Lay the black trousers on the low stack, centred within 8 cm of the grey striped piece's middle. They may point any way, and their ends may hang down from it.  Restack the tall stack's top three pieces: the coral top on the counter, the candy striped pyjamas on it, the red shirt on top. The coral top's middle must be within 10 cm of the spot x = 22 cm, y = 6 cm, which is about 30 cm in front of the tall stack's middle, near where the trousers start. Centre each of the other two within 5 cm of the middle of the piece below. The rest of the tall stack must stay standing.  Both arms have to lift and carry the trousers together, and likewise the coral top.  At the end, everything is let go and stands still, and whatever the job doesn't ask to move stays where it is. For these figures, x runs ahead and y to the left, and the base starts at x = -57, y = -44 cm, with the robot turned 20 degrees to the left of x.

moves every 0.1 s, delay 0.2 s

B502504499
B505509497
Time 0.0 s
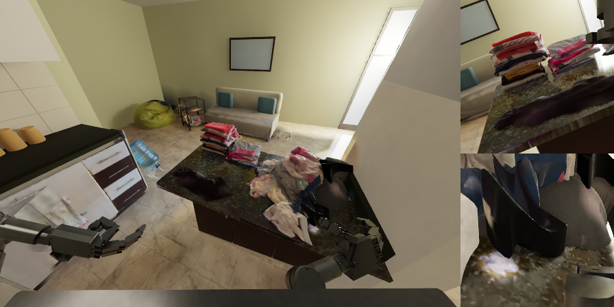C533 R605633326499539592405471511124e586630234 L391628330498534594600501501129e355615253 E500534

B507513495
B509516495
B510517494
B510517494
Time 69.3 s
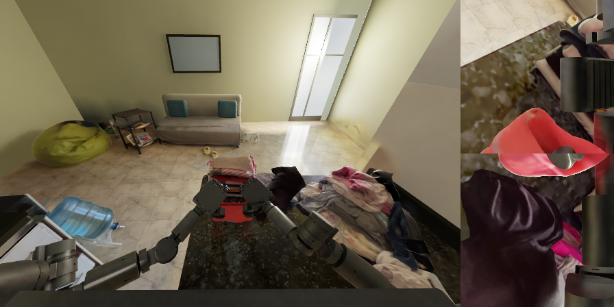C535 R523647359510596528505527404000e602634263 L484647360492595529516473595000e391623276 E500534

R500506490 L500506490
R500508488 L500507488
R500508488 L499508488
R499508489 L499508488
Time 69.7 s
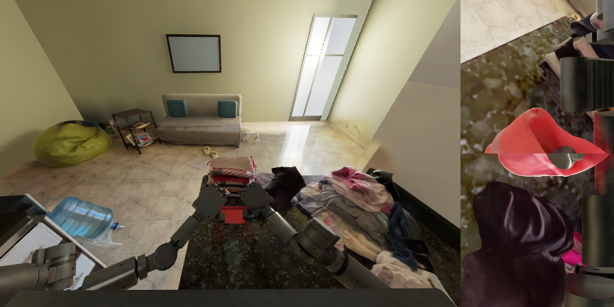C535 R523650355510596528505527404000e602635259 L484649356492595529516473595000e391624274 E500534

R499508488 L499508488
R500507488 L500508488
R500504494 L500504494
R500505494 L499505494
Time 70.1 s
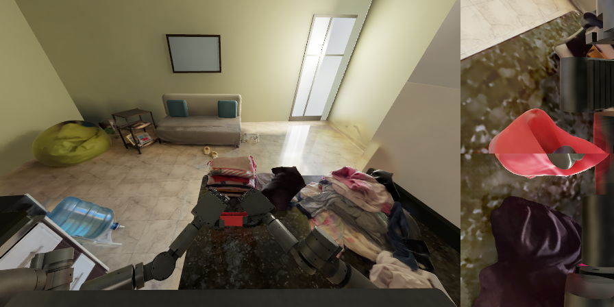C535 R523653350510596528505527404000e601637253 L484653351492595529516473595000e390626271 E500534

R500507491 L499508491
R499509489 L500508489
R499509489 L500508489
R500509489 L499509489
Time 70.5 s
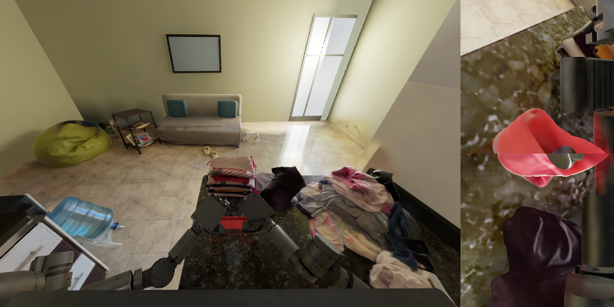C535 R523656346511595528505527404000e600638248 L483655347492595529516473595000e389626269 E500534

R500509489 L499509489
R499505493 L500506493
R499506493 L500506493
R500509491 L500509491
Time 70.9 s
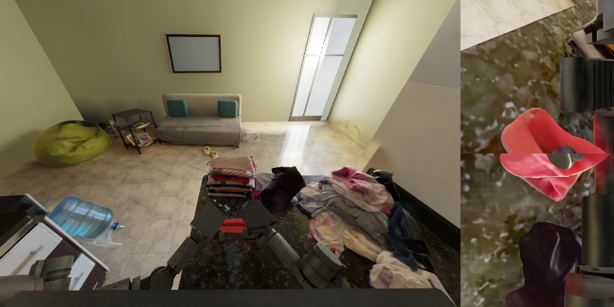C535 R522659342511595528505527404000e599639242 L483659343492595529516473595000e389627267 E500534

R500511490 L500511490
R500510491 L499510491
R500510491 L499510491
R499508493 L500508493
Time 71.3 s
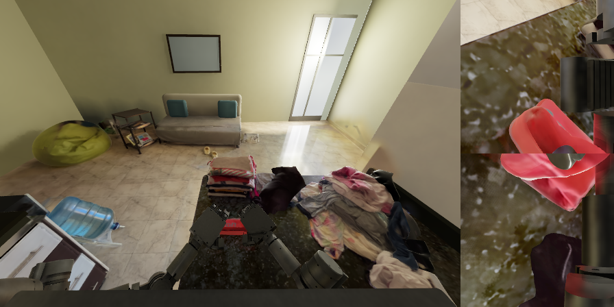C535 R522663338510596528505528404000e597639235 L483663340492595529516473595000e389628265 E500534

R500509494 L500509493
R500511493 L500511493
R500512493 L500512493
R500512493 L499512493
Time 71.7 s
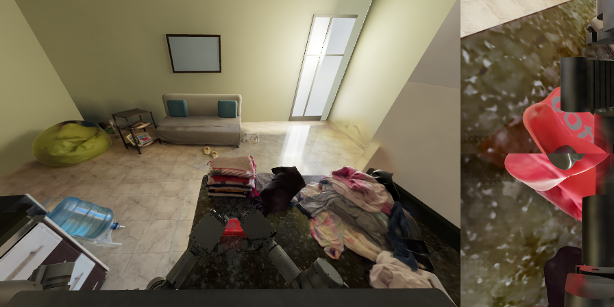C535 R522667335510596528505528404000e594639229 L483667336492595529516473595000e389629264 E500534

R500507496 L500507496
R500508497 L500508497
R500511496 L500511496
R500510497 L500510497
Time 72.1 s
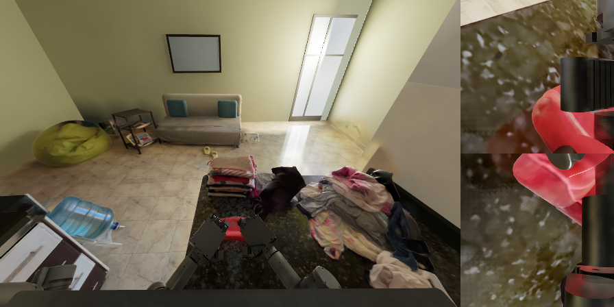C535 R522671333510596528505527404000e588638223 L483671334492595529516473595000e390629263 E500534

R500509497500499500514 L500509497500499500514
R500509497500499500507 L500509497500499500507
R500503498500500500515 L500502498500500500515
R499496499500501500515 L500495499500500500516
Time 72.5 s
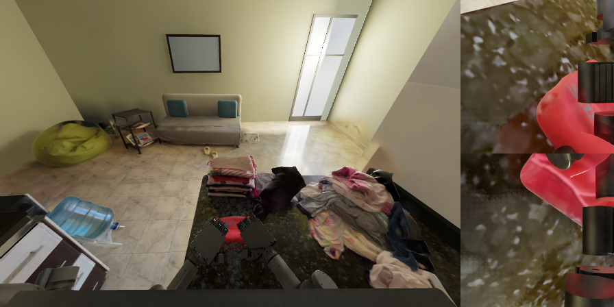C535 R522675332510595528505528404008e580635217 L483676332492596528516473595009e391630262 E500534

R500493499500500499525e520507506 L500493499500500500525
R501493499500500500519e524508508 L500493499500500500519
R500482496499500502514e537510516 L499481497500500500514
R500469495500500500508 L499469495500500500508
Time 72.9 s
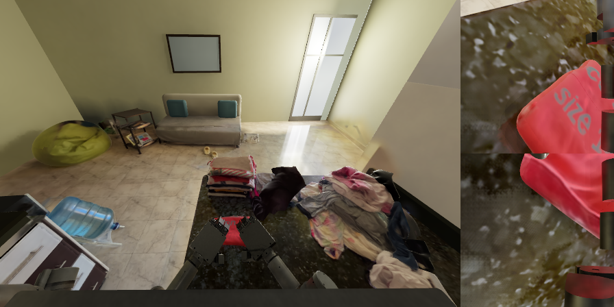C535 R522674331510595528506528404032e583636219 L483674332491595529516472595033e391630262 E500534

R502465511501500498505 L500465511
R502465528 L500466527
R501463538 L499464538e502496511
R500465542500499500500 L499465541e505496512
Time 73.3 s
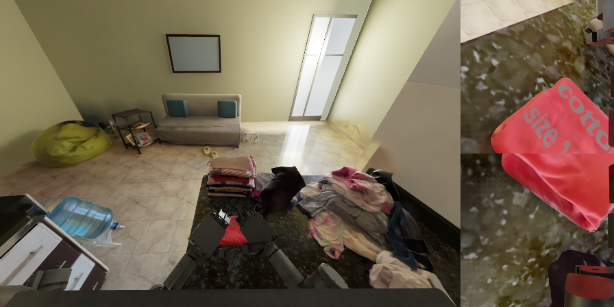C535 R521662333510595528505527404043e597639231 L483661334491595529516473595043e388630262 E500534

R501465543 L499466542
R502465543 L500466542500499499500
R501465543 L500465543
R501464543500499500500 L500465542
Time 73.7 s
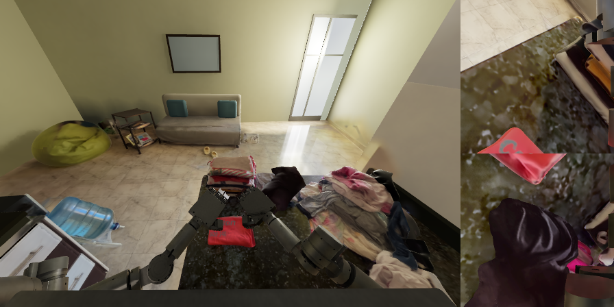C535 R522646351509596528506528404043e602635257 L482647352491595529515473595043e390627268 E500534

R501464543 L500465542
R501464543 L501464542
R500465542 L501465541499499499500
R501464543 L500464542
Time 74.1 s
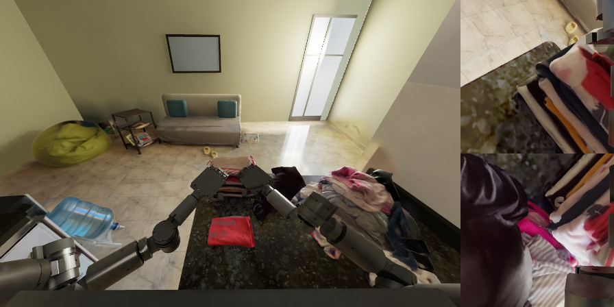C535 R522632369510596528507527404043e604624279 L482632370491595529515473595043e394621279 E500534

R501468537501499500500 L501468537
R500474530 L500474531e511480518
R500485517e504476517 L500485517e508491508
R500496504e505490507 L501495503
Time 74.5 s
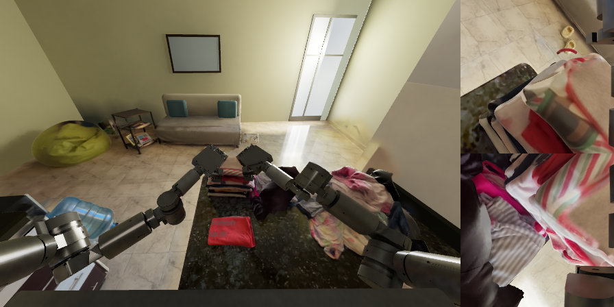C535 R523619386510595528507527404043e604610294 L482619387491596528513473595043e398611290 E500534

hold
hold
hold
hold
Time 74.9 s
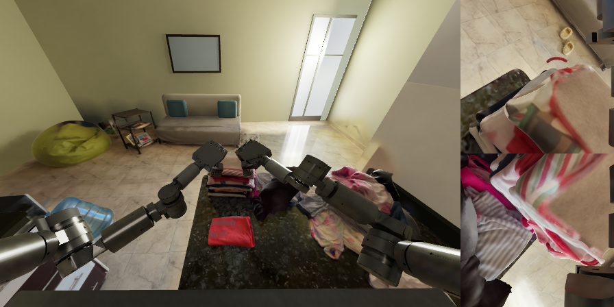C535 R522616388509595529508528404043e605605298 L481616390491596528513473595043e400609292 E500534

R501505503 L501505502
R501510506 L501510504501499501500
R501513507 L500513505
R500512507e502497502 L501513505
R501512507500499500500e503496502 L501513505
R503511508 L501513505
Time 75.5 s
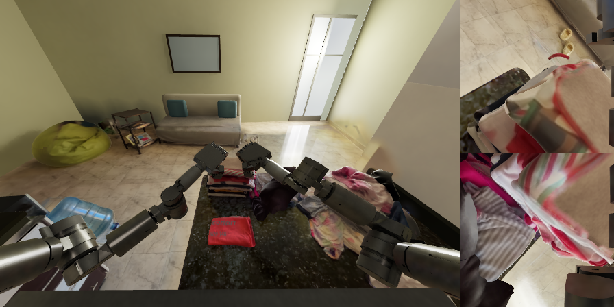C535 R523621391509596528508527404043e605606297 L482620391491595529513472595044e404613288 E500534

R501508504 L501510503
R500509504 L500510502
R500511506 L501512503
R500514507e503507508 L501514506
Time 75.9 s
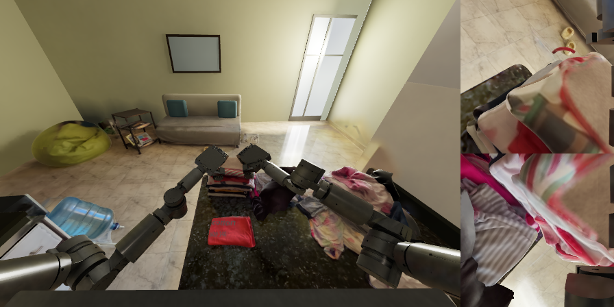C535 R524625393510595528508528404043e605606298 L483624393490595528513473595044e413618283 E500534

R500513507500499500500e504505508 L501514506
R501513507 L501513505500499500500e508516500
R501513507 L501513505e510516499
R501508504 L504510501499500497500e498511505
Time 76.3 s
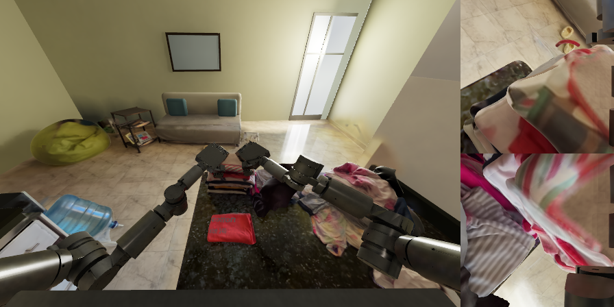C534 R522622398509595529511528405043e606601304 L481621396488595529511472595044e415615283 E500534

R500508501 L500509501e502510499
R500508500 L504509498498500497500e519508489
R499507500500499500492 L502507499499500498492e517508490
R499506500500499500492 L499506500500500501492e513506492
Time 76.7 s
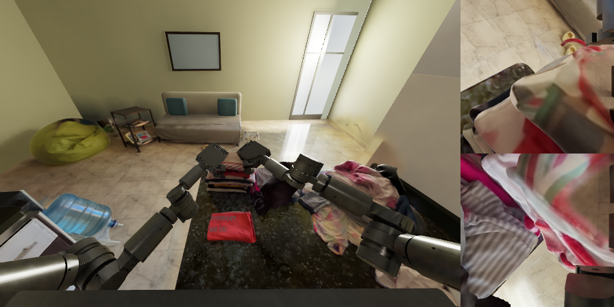C534 R526616396510595529509528404043e606594299 L484616395490595529512472595044e422610280 E500534

R500505500499500500494 L499507500500500501496
R500505500499500500493 L499505500500500501493
R500505500500500501492 L501506500500500499495
R500505501500500501492 L500505501500500500493
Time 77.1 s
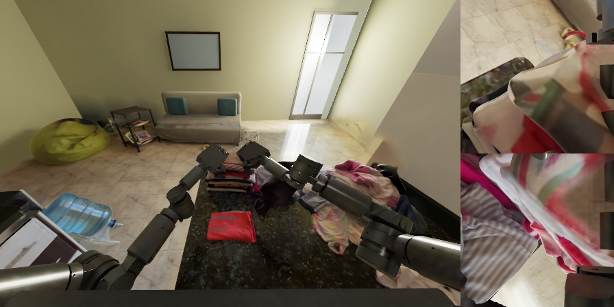C534 R525617396509595529510528405027e606594299 L485617395490595530512472595025e428610276 E500534

R500505502500500500495 L502504501499500499495e504499499
R500505502500500500494 L500505502500500500493
R500505501500500499492 L500505501500500499494
R500505501500500499492 L500505501500500500493
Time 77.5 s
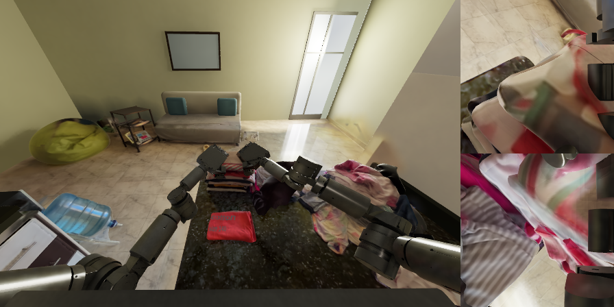C534 R525618397508595529510528404010e605595298 L484619395489595530512471595009e430610275 E500534

R500504501 L500504501
R500503501 L500503500
R500502500 L500502500
hold
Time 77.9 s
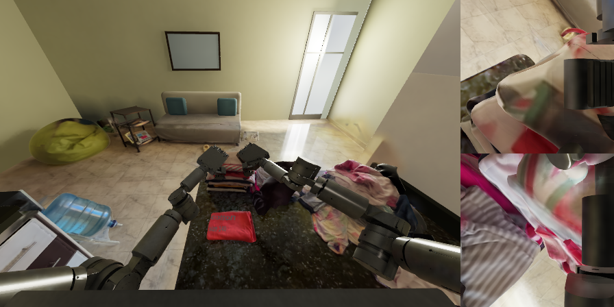C534 R525620397508595529510528404000e605596298 L484620396490595530513471595000e432609275 E500534

hold
hold
R501494500 L500494500
R500487500 L500487500
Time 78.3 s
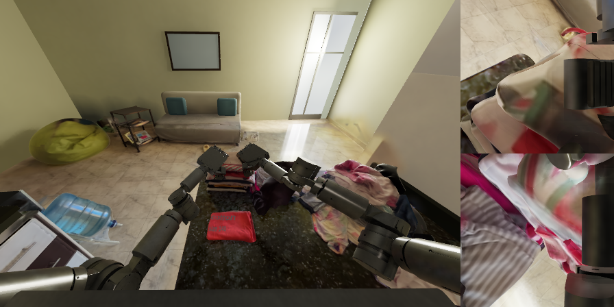C534 R525620397508595529510528405000e605596298 L484620396490595530513471595000e432609275 E500534

R500478501 L499478501
R501472503 L499471503
R500466505 L496465507502500502500
R500462506 L500461506
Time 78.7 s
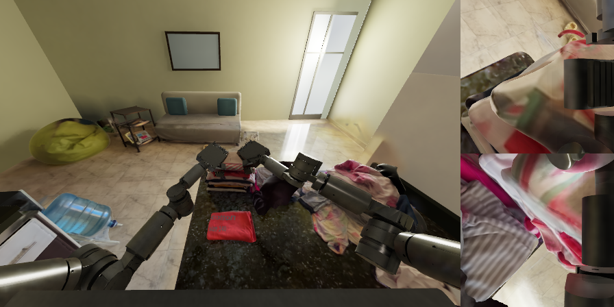C534 R525615397510596528510527404000e606591300 L485614395492596528512473596000e424608280 E500534

R500477504 L499476505
R499493501 L499492502
hold
hold
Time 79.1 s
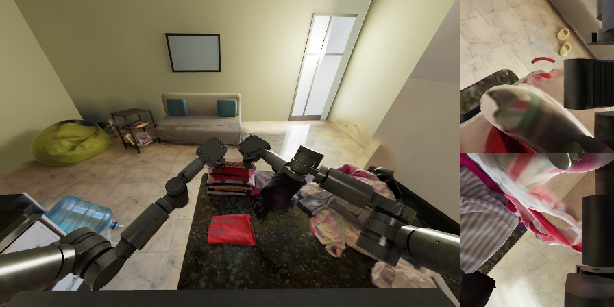C534 R524612405509595529510528404000e605589308 L483612403492595529512472595000e417608291 E500534

hold
hold
R500496495 L500497495
R500493489 L500493490
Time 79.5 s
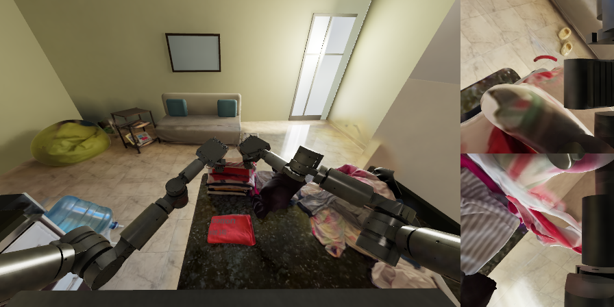C534 R524612405509595528510527404000e605589308 L483612403491595529512472595000e416607291 E500534

R500492487 L500491488
R500492490 L500493489
R500484475 L502479486503500498500
R500487479 L500488479499500500500
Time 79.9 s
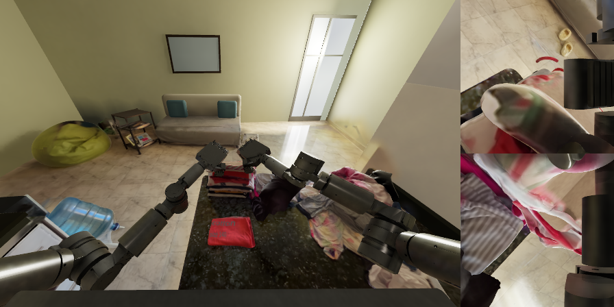C534 R525614399509595529511528405000e608593304 L484614397491595529512472595000e416609286 E500534

R500483473 L498487465497500501500e448478527
R501486474 L497495467496499501500e458485522
R501491483 L498498478497500501500e480494511
R501494488 L499494487
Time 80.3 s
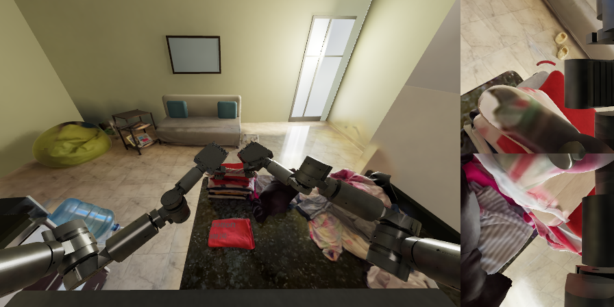C535 R527621390509595529512528405000e615605305 L487620389491595531510470595000e408617290 E500534

R500494487 L500494487
R500493488 L500494487
R500493488 L500494488
R500494488 L500494488
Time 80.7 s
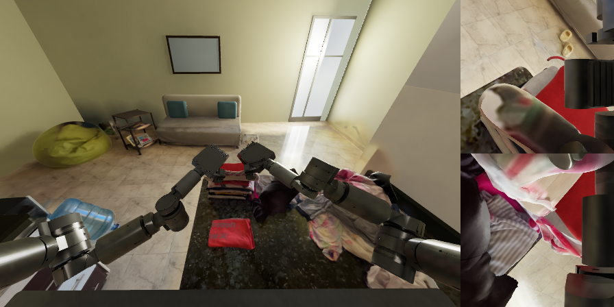C535 R527618384508596528512527405000e617606304 L487618382490595529510472595000e403615291 E500534

R501496492e500508499 L500496492
R501499491e499511497 L499499491
R499501488 L499500488
R499501486 L499501487
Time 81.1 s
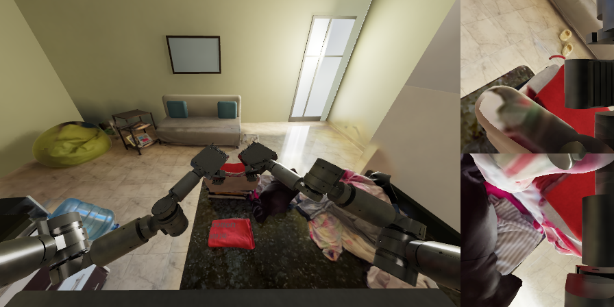C535 R527616380509595529512527405000e618607303 L487616378491595529511472595000e401615291 E500534

R500501486 L499501486e500508497
R500501489 L499502489e501508498
R499505493e497515493 L499507492
R499510494e496519491 L499510493
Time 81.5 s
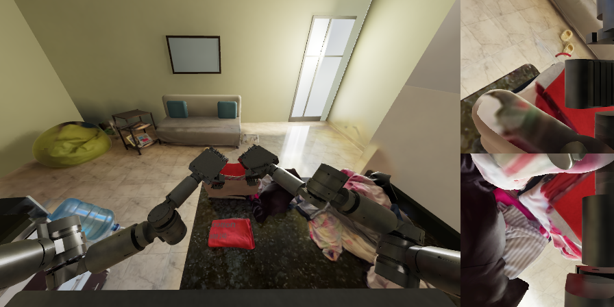C535 R527616374509595528512527405000e617611301 L487616372490595529511472595000e400617289 E500534

R498512493 L499512493500499501500
R499512493 L499513494
R499512494 L499513494
R499508496e497514493 L499508496
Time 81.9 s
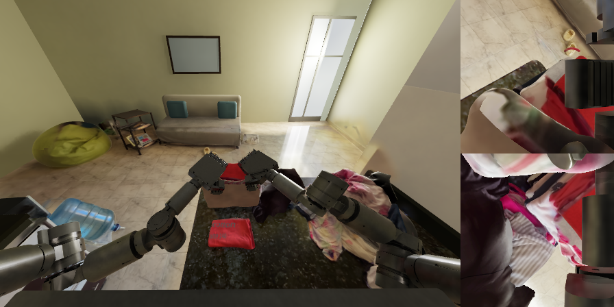C535 R527620372509596528512527404000e616615297 L486620369490595529510472595000e400620287 E500534

R499508498e496514492 L499508498
R499511499 L499511498
R499513498 L498514498
R499514498 L498514499
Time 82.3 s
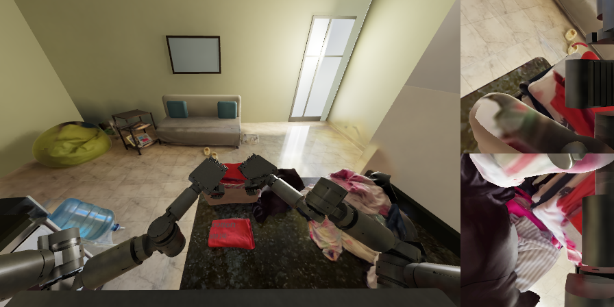C535 R527625370509595528512527405000e615620293 L486625368490595529510472596000e400623283 E500534

R499514499e497514491 L499514499e500511493
R498514499e496515490 L499514498e501511493
R498513498 L498514498
R499511498 L498511499
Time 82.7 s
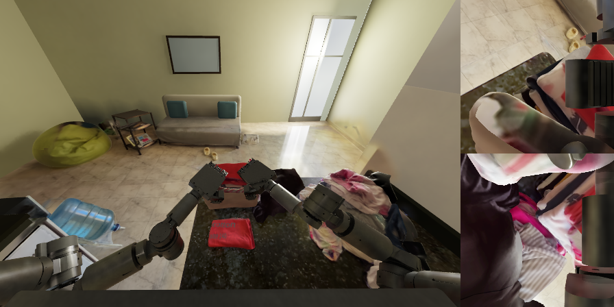C535 R526631369509596528512527404000e614624289 L485631367490595529510472596000e399626280 E500534

R499510497e498512492 L499510497e500509495
R499511495e497514489 L499512494e500510493
R499514494 L500514493
R499513494500499501500 L500513494
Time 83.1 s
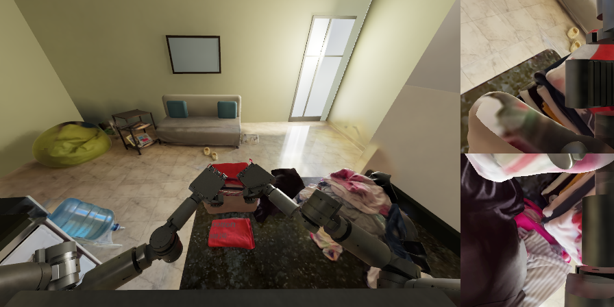C535 R526636368509596528512527404000e613628285 L485635366489595529510472596000e399628277 E500534

R499513494 L499513494
R499513493 L499514494
R499513493 L499513494
R500511492e495511483 L499511492
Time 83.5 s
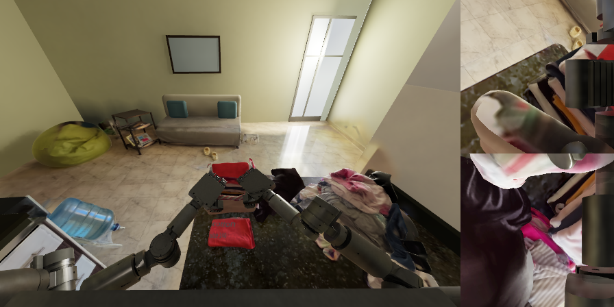C535 R525640366508596528512527405000e612631280 L485640363490595529510472596000e399630273 E500534

R500509490e495511482 L499509489
R499509488 L500509489
R500509488 L500509489
R500509488 L500509488
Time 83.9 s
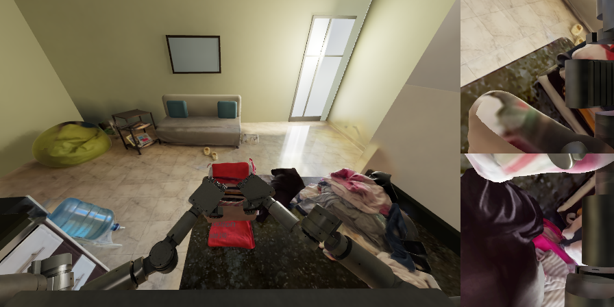C535 R525645362508596528512527404000e611635274 L485644359490595529510472596000e398631270 E500534

R500509488 L500509488
R500508489 L500509489
R500506492 L500506492
R500507492 L500506492
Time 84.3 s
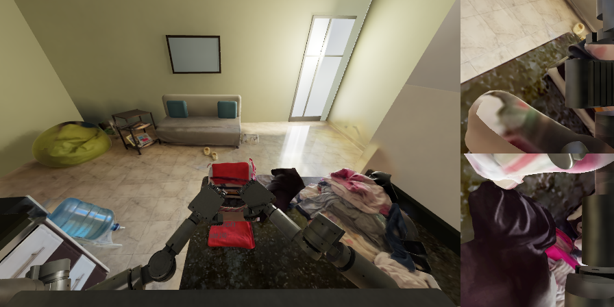C535 R525648357508596528512527404000e611638268 L485648355490595529510472596000e397632268 E500534

R500509490 L500509490
R500510489 L499510489
R500509489 L500510489
R500509490 L500510489
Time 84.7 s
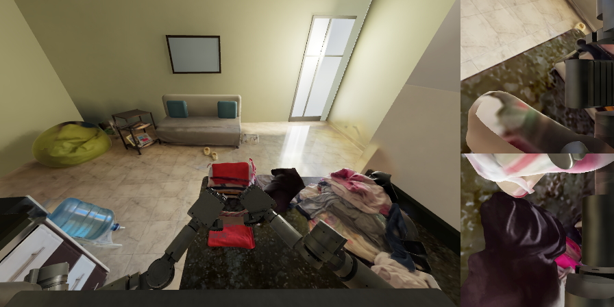C535 R526651353508596528512527404000e610639263 L485651351490595529510472596000e396633265 E500534

R500509490e495506481 L500509490
R500507492e495505484 L500507492
R500508491 L500508492
R500510490 L500510491
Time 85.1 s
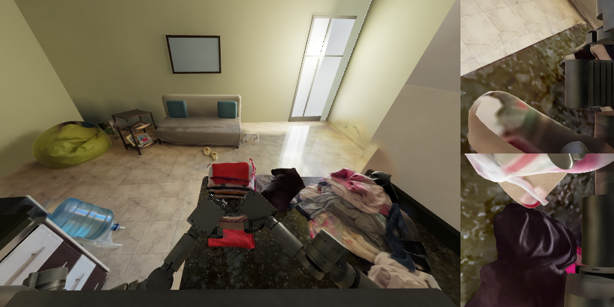C535 R525655349508596528512527405000e609641256 L485654346490595529510472596000e395634263 E500534

R500510490 L500510490
R500510490 L500510490
R500510490 L500510489
R500510489 L500510489
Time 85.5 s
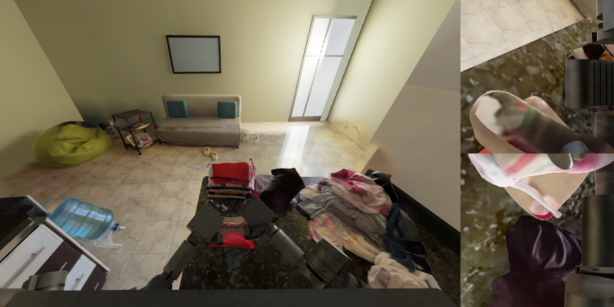C535 R526658345508596528512527405000e608642250 L485658343490595529510472596000e395634261 E500534

R500510490 L500511490
R500511490 L500511490
R500511490 L500510490
R500511490 L500510490
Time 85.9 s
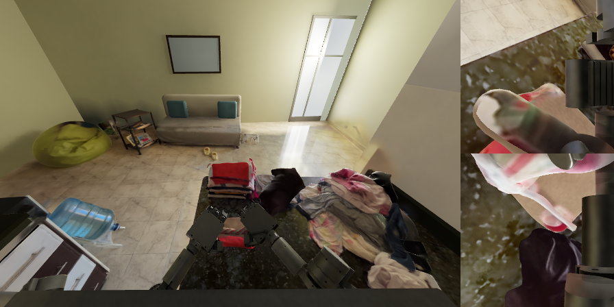C535 R525662340507596528512527405000e607643243 L485663338490595529510472596000e394635259 E500534

R500511490 L500511490
R501507494 L500507494
R501508495 L500508495
R500511493 L500511493
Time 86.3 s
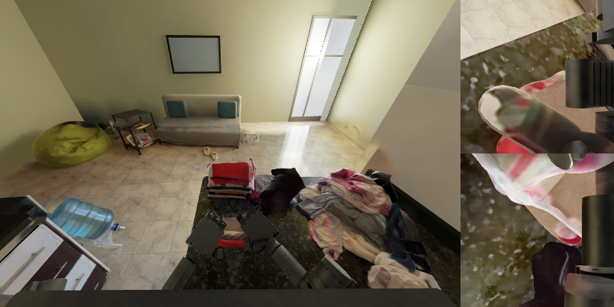C535 R525666337507596529512528405000e605643237 L485666334489595529510472596000e394635258 E500534

R500512491 L500512492
R500510493 L500509493
R500511495 L500510495
R500513496 L500513496
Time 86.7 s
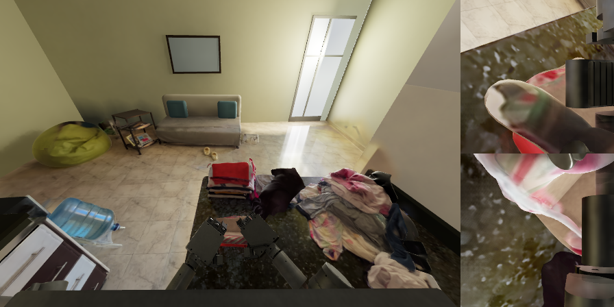C535 R525669334507595529512528405000e603643231 L485671331489595529510472596000e395636257 E500534

R501511497 L500510497
R500507498500500499514 L500506498500500500514
R500506498500500499509 L500505498500500499509
R500500498500500500519 L500501498500500500520e501502494
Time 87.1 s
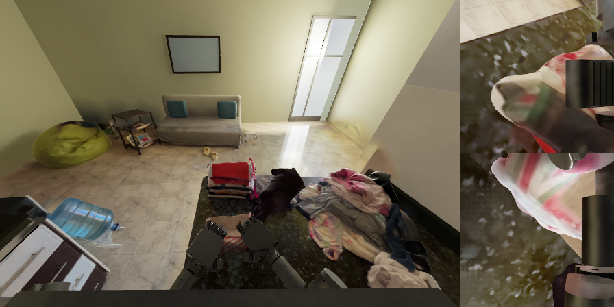C535 R525674332507596529512528405003e599642227 L485675330489595529510472596003e395636256 E500534

R500495499500500500515 L500495499500500500515e500502494
R500492499501500500525 L500493498500500500524
R500492498500500500519 L500493498500500500519
R500478498500500500512 L501478498499500500512
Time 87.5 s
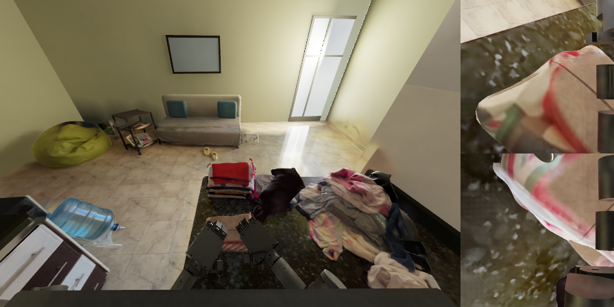C535 R525674331508596529512528405027e600642227 L485674329489595529510472595028e395637254 E500534

R501465498500500500505 L501465498499500500505
R501466516 L502466517
R501472535 L502471535
R501471543500501500500 L502472544
